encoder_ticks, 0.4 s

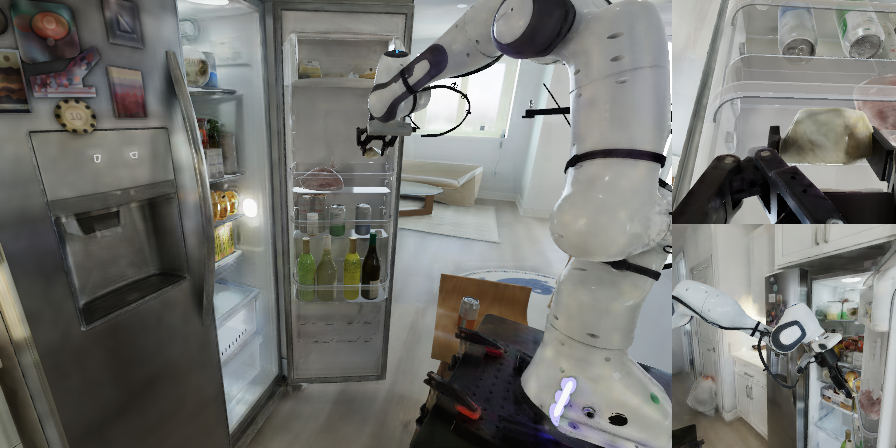R joints -24 15 -6 -100 -16 147 27, 651 -398 1233, 39 -41 -83, 73 68 1, 62. Camera 73 629 1342, 55 -78 -30, -81 -58 2
1778,2218,1975,914,1860,3722,2359,62

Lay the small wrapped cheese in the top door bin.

1734,2395,1994,1174,1935,3608,2278,23
